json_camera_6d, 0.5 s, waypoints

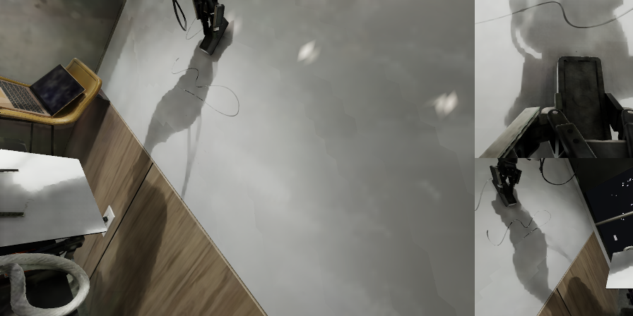R -97 -448 685, -1 64 77, -66 -58 47, 47. Camera 464, 54 -81 -22
{"arm": {"position": [-0.097, -0.448, 0.685], "rotation": [-0.747, 0.506, -0.431, -0.665, -0.581, 0.470], "gripper": 0.047}}

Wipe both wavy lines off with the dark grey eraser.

{"arm": {"position": [-0.136, -0.500, 0.722], "rotation": [-0.762, 0.499, -0.414, -0.648, -0.575, 0.500], "gripper": 0.006}}
